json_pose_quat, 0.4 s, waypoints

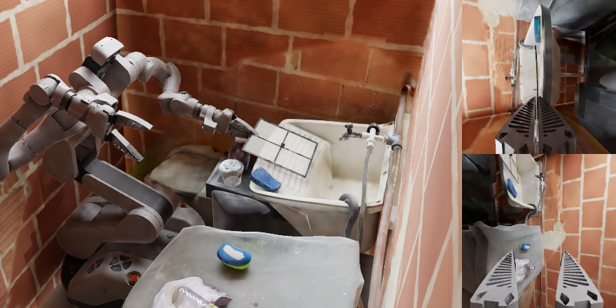R 328 -344 292, 94 -2 -35, 35 -3 94, 119. L 496 228 14, 96 0 -27, -27 0 -96, 4. Camera 983 -1406 1088, -28 78 -56, 94 34 0
{"right": {"position": [0.328, -0.344, 0.292], "rotation": [0.403, 0.596, 0.568, 0.401], "gripper": 0.119}, "left": {"position": [0.496, 0.228, 0.014], "rotation": [0.428, -0.562, 0.563, -0.428], "gripper": 0.004}}

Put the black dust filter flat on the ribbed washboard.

{"left": {"position": [0.496, 0.227, 0.013], "gripper": 0.036}}
